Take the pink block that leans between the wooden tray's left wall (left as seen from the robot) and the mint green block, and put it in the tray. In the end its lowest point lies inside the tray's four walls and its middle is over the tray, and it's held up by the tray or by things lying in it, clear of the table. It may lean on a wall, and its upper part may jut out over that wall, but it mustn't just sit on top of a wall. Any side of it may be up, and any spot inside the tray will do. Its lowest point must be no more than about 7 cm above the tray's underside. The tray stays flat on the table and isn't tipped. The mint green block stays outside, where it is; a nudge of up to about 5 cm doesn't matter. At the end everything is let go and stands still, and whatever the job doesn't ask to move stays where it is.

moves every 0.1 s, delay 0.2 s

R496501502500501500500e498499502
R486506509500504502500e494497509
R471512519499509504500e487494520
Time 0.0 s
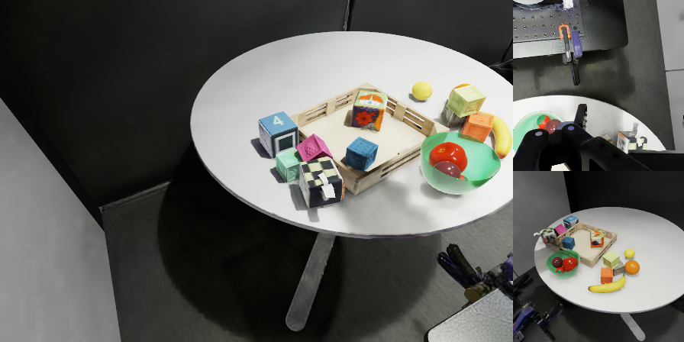C546 R582537332485593465407475474084e646458251

R452521530497515506500e478491533
R437531540495522508500e470489547
R427540551493528509500e462490560
R423548561491533509500e456493571
R423557568489538508500e453498580
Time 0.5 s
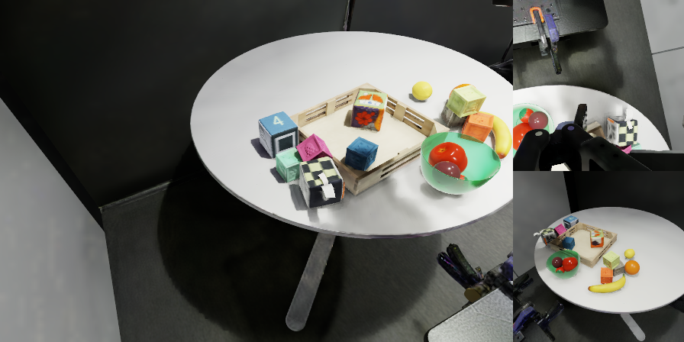C546 R569543340474591468406469488084e642456258

R427565573487542507500e452505586
R434574574485546506500e453513589
R445582572484549505500e455522589
R457588567483550503500e459529586
R470591559482549501500e464534581
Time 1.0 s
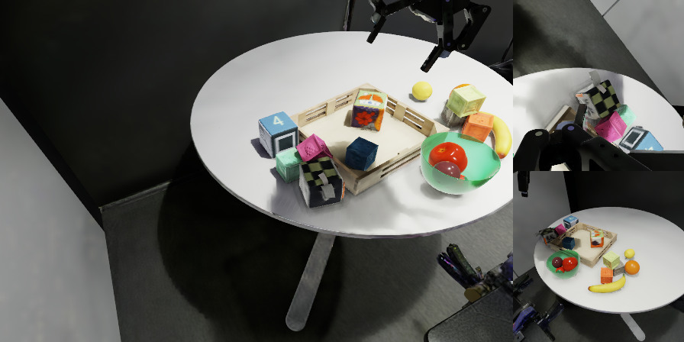C546 R544566363450584478416460537084e628456283

R482589550482546499500e470538574
R492583541483543498500e475538565
R498572532485538498500e481536554
R500557523488531498500e486530541
R499537517492522499500e492522528
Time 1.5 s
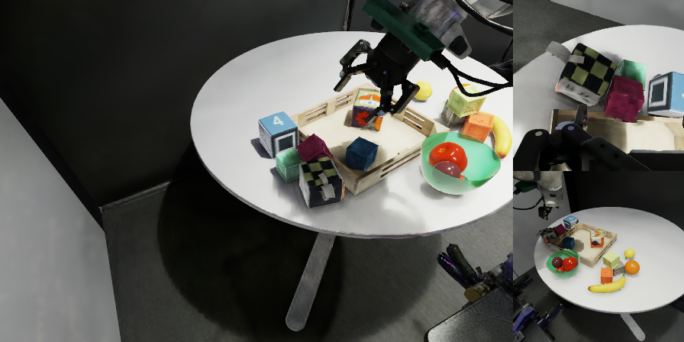C546 R537600380443582493452473583084e616467309

R497517512495514500500e496513516
R495503510498508501500
R495496508499505502500
R496495507500504502500
R497496505499503501500
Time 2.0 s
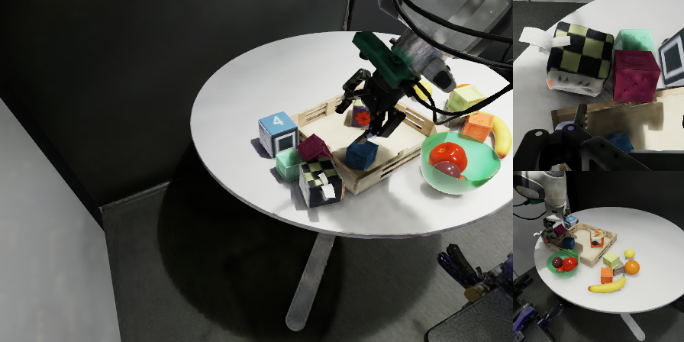C546 R538613384445583498469482593084e612474319

R498497504499503501500
R498497504
R499498502
hold
hold
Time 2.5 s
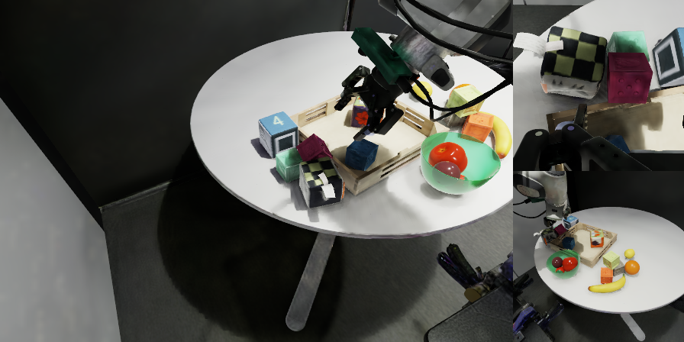C546 R538612385444583499472482594084e613474319

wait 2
R492511504500499500492
R485522508500498500492
R478533509500497500493
R474540508
R479535506501497499500
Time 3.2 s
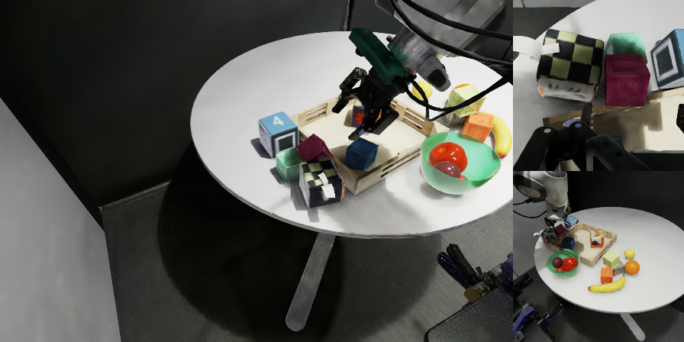C546 R536613386443582499473483595076e612476321

R480532505502497499500
R483527504502497500500
R484523504503497500500
R488517503503498500500
R489515503502498500500
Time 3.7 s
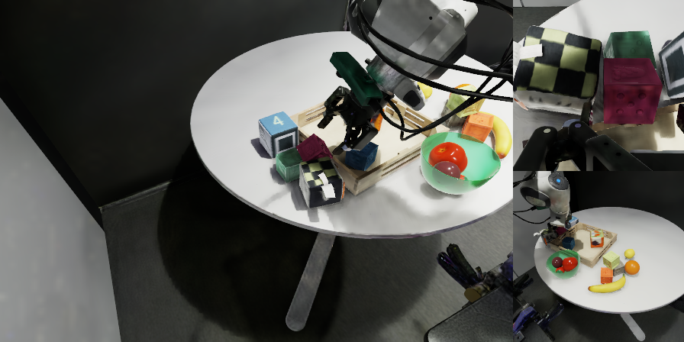C546 R529624387443582497472484595076e607484328

R490513502
R491513502502498500500
R492513501502498499500
R494514499502498499500
R495515498502497499500
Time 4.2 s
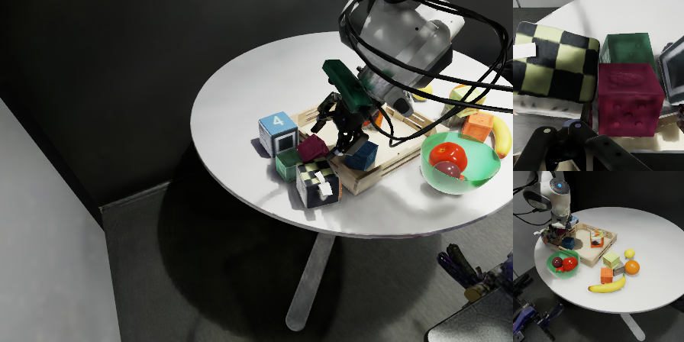C546 R525628388443582498473483595076e606488330

R499513496502497499500
R502510494502497499500
R503509494502497499460
R502506495502498499460
R502503497502498499460
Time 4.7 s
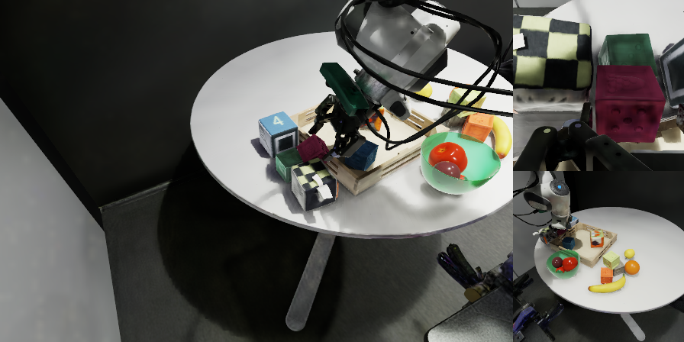C546 R524630388443582498472483595075e605490331

R502502498502498499460
R502501498502497499460
R502501498502497499460
R502502498501498499460
R502502498501499499460
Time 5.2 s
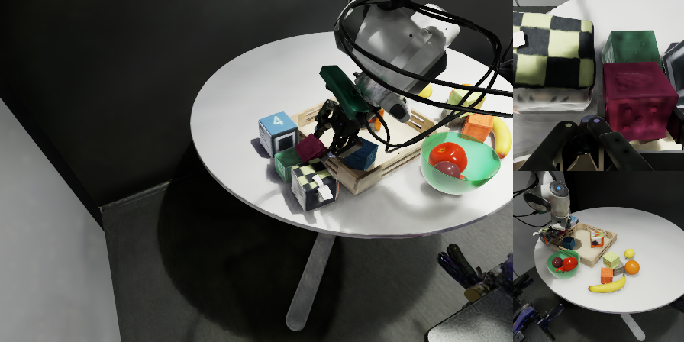C546 R524630387443582498472482594052e605490331

R502501498
R502501498
R503501498
R503501498
R503501498
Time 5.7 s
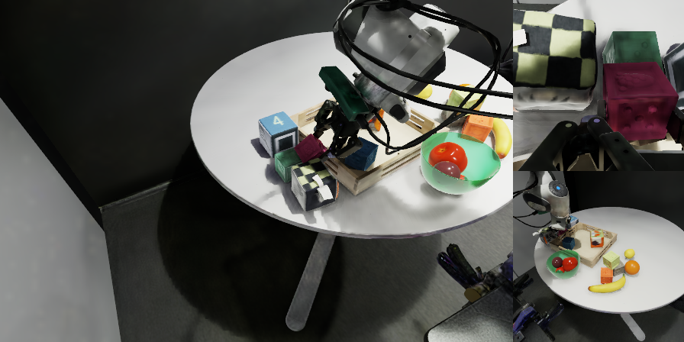C546 R524630387443582499471481594052e604490331

R503501499
R503501499
R503501499
R503501499
R503501499
R503501499
R503501499
R503490499
R503480499499500499490
R504464501500500491490
R503449504501501485490
R502444510502502479490
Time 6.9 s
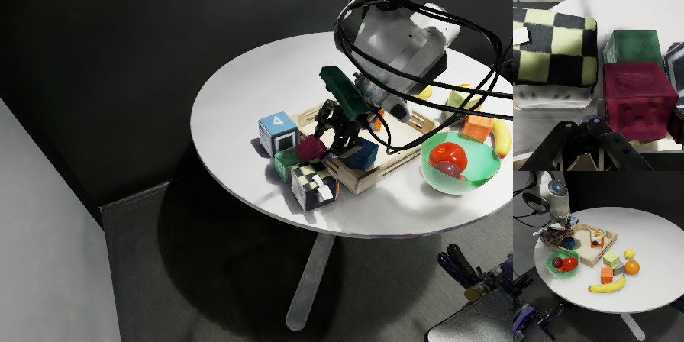C546 R525630387445583499470481594052e603489329

R501445511502502476490
R507461520501503474490
R515478529501504473490
R513491527500504480490
R513501534501503480490
